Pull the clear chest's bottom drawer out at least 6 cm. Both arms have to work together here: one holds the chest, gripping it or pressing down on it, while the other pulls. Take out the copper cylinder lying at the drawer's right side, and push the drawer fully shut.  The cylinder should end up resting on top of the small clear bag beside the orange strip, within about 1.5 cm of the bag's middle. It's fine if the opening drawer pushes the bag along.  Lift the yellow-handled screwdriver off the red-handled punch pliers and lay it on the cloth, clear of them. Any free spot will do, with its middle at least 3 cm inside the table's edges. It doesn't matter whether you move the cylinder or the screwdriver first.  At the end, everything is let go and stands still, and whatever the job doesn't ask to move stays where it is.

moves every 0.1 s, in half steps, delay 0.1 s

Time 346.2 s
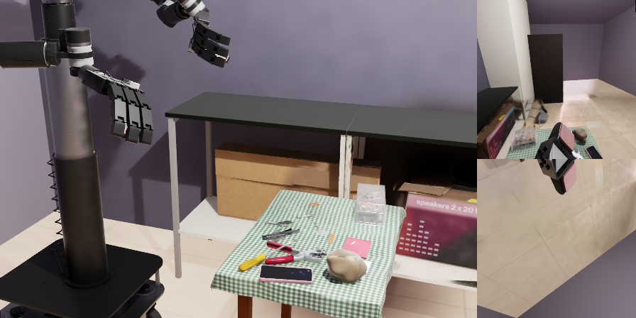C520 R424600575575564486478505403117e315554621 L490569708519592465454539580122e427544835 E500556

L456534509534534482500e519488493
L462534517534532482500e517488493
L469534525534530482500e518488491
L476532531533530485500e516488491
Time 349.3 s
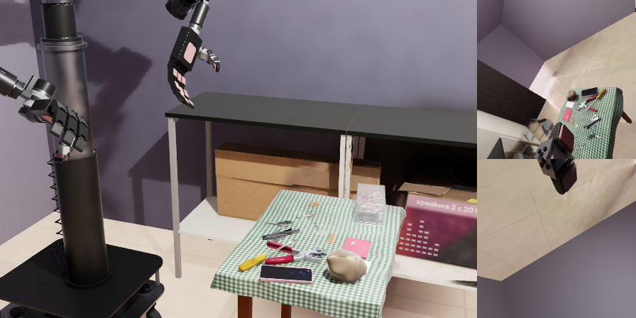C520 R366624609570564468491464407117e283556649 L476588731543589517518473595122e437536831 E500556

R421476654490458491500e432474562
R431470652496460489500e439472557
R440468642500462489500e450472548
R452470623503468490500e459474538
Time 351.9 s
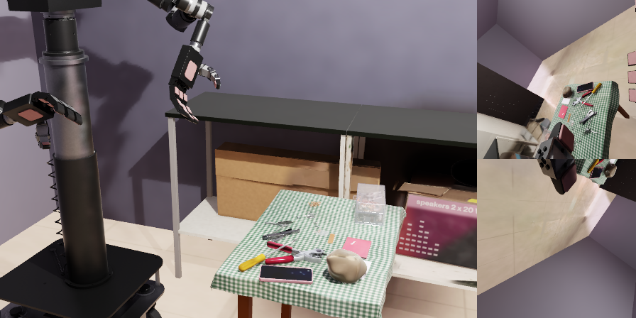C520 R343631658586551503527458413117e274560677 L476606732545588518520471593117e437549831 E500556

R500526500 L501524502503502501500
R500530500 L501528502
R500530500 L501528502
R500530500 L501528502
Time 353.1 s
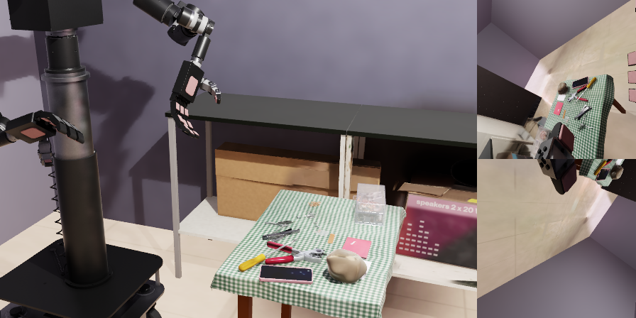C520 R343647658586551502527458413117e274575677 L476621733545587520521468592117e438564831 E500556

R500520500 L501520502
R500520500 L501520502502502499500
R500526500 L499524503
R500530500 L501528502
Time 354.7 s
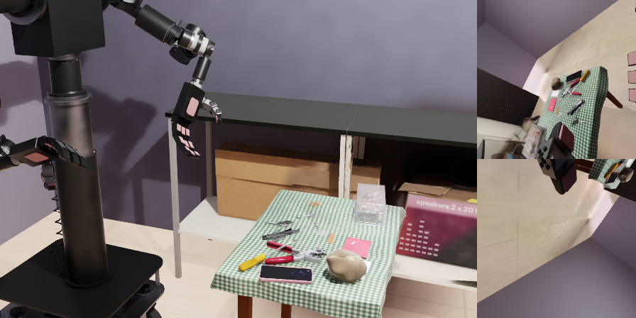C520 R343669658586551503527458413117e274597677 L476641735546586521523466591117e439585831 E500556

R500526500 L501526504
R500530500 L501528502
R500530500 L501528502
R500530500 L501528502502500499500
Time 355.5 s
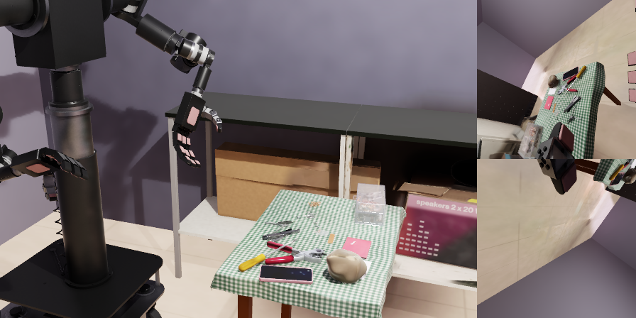C520 R343679658586551503527458413117e274607677 L476651736547585522523464590117e439595831 E500556

R500530500 L501530502
R500530500 L501528502
R500530500 L501528502
R500530500 L501528502502502499500
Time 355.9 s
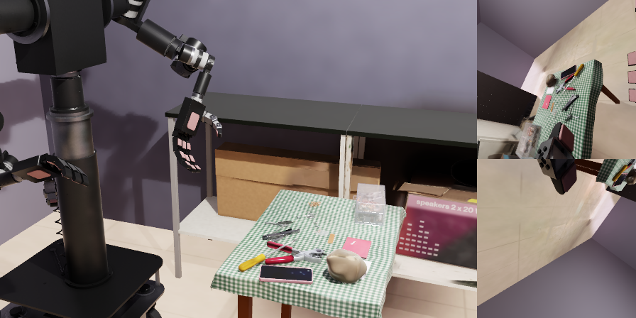C520 R343684658586551503527458413117e274612677 L476656737547585522524463590117e439600831 E500556

R500520500 L501520502
R500520500 L501520502
R500526500 L499524503
R500530500 L499528503
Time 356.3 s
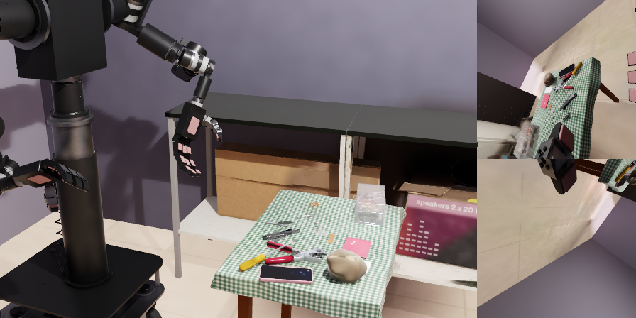C520 R343689658586551503527458413117e274618677 L476661737548585523525462589117e440605831 E500556

R500530500 L501528502502500499500
R500530500 L501528504
R500530500 L501528502
R500520500 L501520502
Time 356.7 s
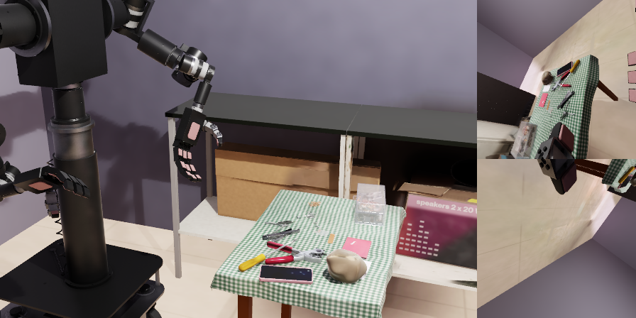C520 R343695658586551503527458413117e274623677 L477666738548584523525461589117e440610831 E500556

R500520500 L501520502502502499500
R500526500 L499524503
R500530500 L499528503
R500530500 L501530502
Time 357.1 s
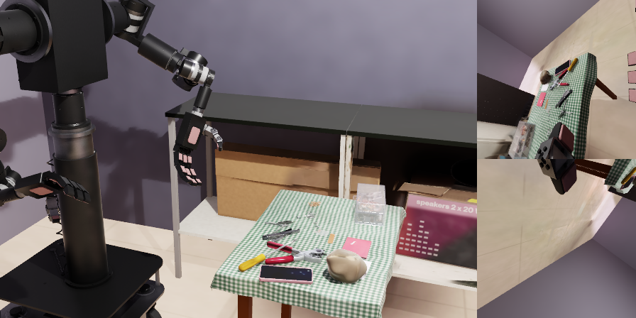C520 R343700658586551503527458413117e274629677 L477671738549584524525461588117e440615831 E500556

R500528500 L501528502503500501500
R500526500 L501524502
R500520500 L500520500
R500520500 L499518503
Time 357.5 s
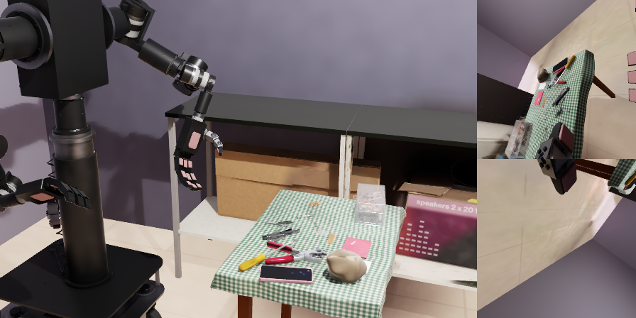C520 R343706659586551503528458413117e274634677 L477677739548584525525460588117e441620831 E500556

R500520500 L499516503502502499500
R500520500 L501518502
R500516500 L501516502
R500514500 L500514500
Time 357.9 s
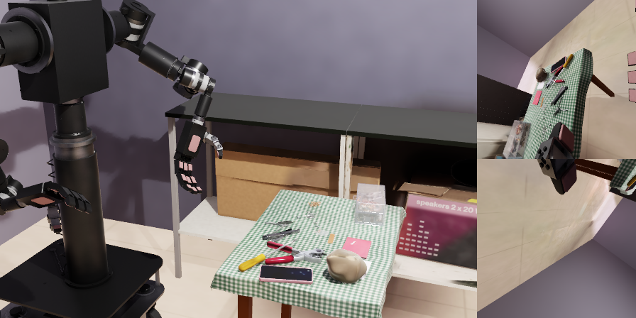C520 R343709658586551502527458413117e274637677 L477679739549584525526459587117e441623831 E500556

R500512500 L500514500
R500512500 L501512502
R500512500 L501510502
R500510500 L500508500
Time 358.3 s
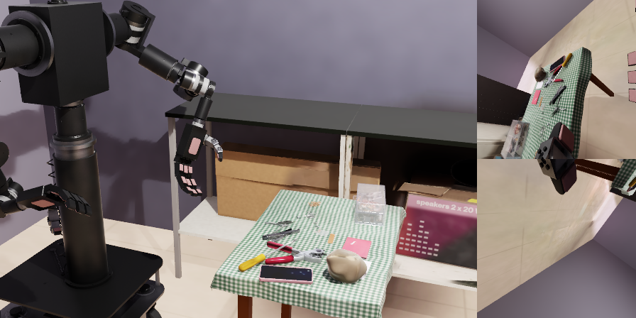C520 R343712658586551503527458413117e274640677 L477682739549584525526459587117e441626831 E500556

R500510500 L500508500
R500510500 L500510500
R500506500 L500508500
R500508500 L501506502
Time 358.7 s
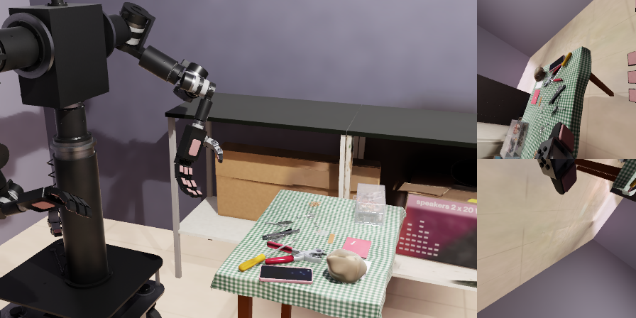C520 R343713658586551503527458413117e274642677 L477684739549584525526459587117e441628831 E500556

R500506500 L499504503
R500506500 L498506501
R500508500 L500508500
R500506500 L500506500502502499500
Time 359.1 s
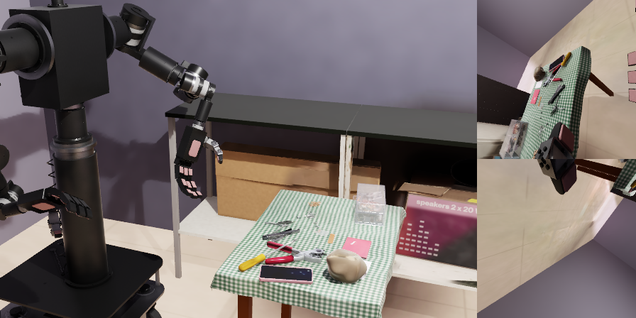C520 R343714658586551503527458413117e275643677 L477685740549584525526459587117e441629831 E500556

R500506500 L500506500
R500504500 L500504500
R500506500 L500504500
R498504501
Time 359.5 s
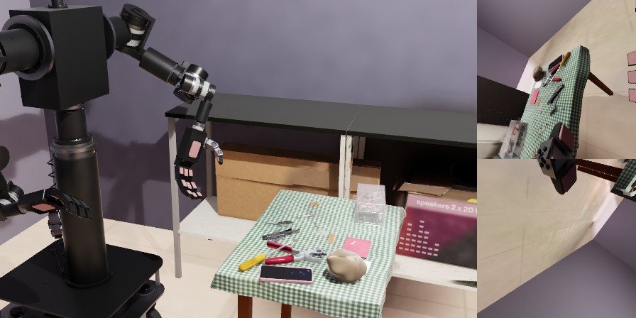C520 R343715658586551503528458413117e273643676 L477686740549583525526458587117e441629831 E500556

R500502500506500515500
R502500499512500530500
R500484463507504534500e358458430
R500484478511500534500e393450463
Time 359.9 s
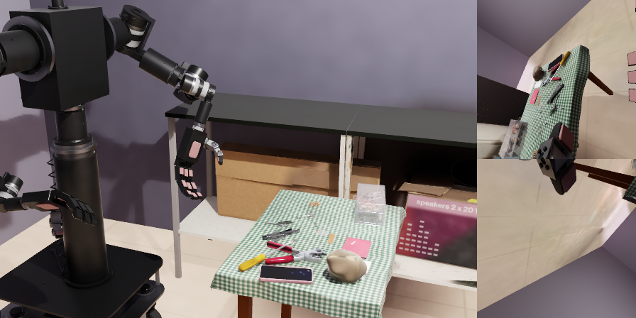C520 R344717660577563506534468411117e258640670 L477686740549583525526458587117e441630831 E500556

R496492489514500531500
R498496494513502532500
R497496497507502517500
R497498497
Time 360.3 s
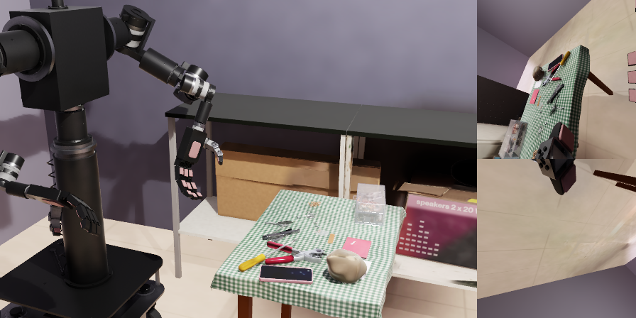C520 R345716659561579512540484410117e241631667 L477686740549583525526458587117e441630831 E500556

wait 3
B505500502
B510501504
B515501505
B519501505
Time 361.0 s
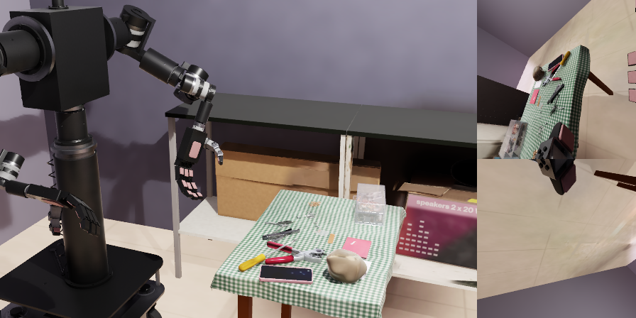C520 R344715658560579513539485409117e241631667 L477686740549583525526458587117e441630831 E500556

B520502507
B521502507
B521502507
B521503508
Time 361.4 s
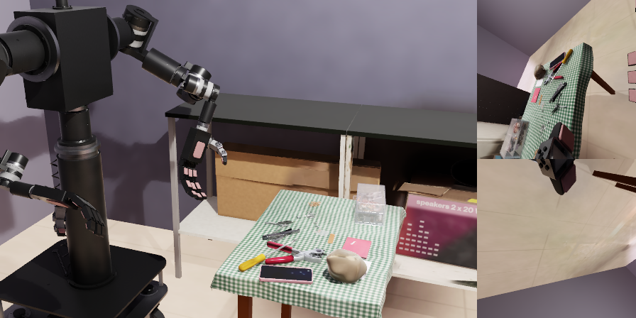C520 R350715657560579513540485410117e246631664 L482686740549583526525458587117e445630831 E500556

B521503508
B521503508
B521503508
B521503507
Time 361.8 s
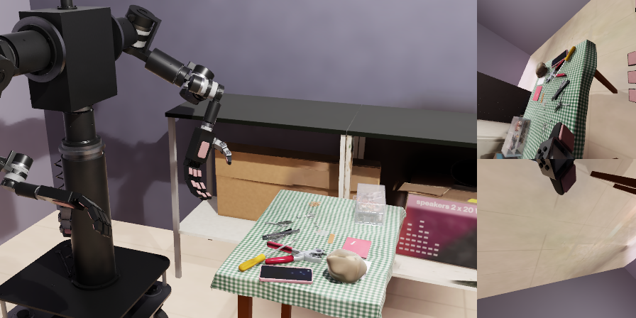C520 R356715655560579514541485410117e252631662 L486686740549583526524458588117e449630831 E500556

B521503507
B521503507
B521503508
B521503508
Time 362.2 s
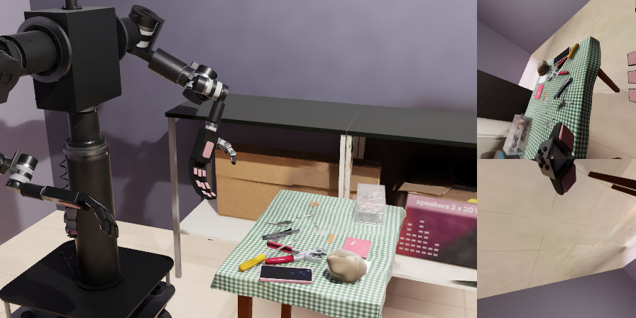C520 R361715654559579515542485411117e257631660 L490686740548583527523458588117e452630831 E500556

B521503508
B521503508
B521503507
B521503507
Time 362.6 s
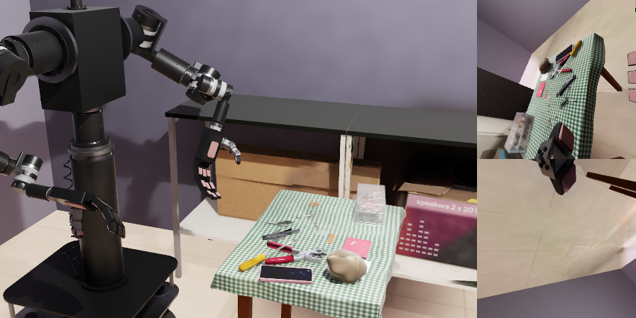C520 R367715653559579516544485411117e264631657 L496686741548583527522458588117e456630831 E500556

B521503507
B521503508
B521503508
B521503508
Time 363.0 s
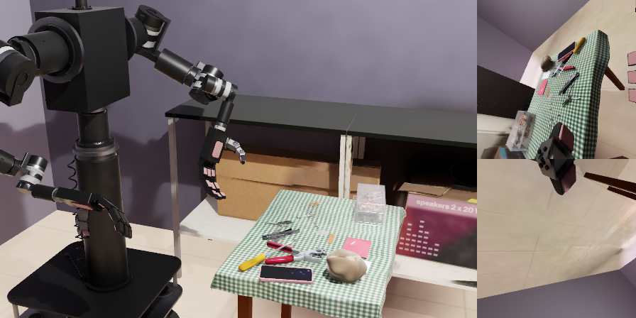C520 R372715652559579516544485412117e269631655 L500686742548583528521458588117e459630831 E500556

B521503508
B521503508
B521503507
B521503507
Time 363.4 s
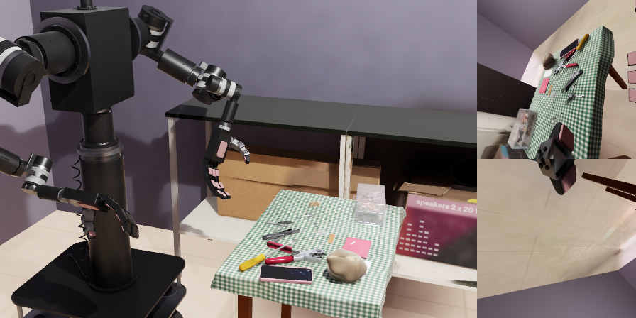C520 R379715651559579517546485412117e275631653 L505686742547583529520458589117e463630831 E500556

B521503507
B521503507
B521503508
B521503508
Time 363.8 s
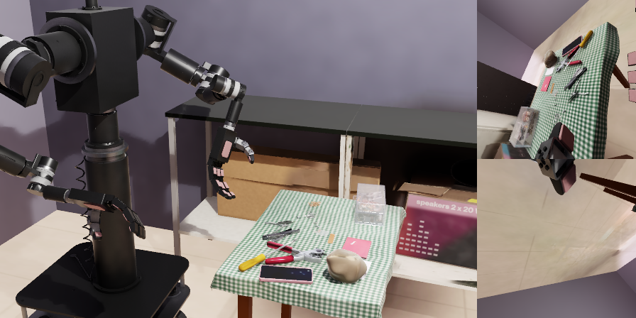C520 R385715651559579518547485413117e281631651 L510686743547583529519458589117e467630831 E500556

B521503508
B521503508
B521503508
B521503508
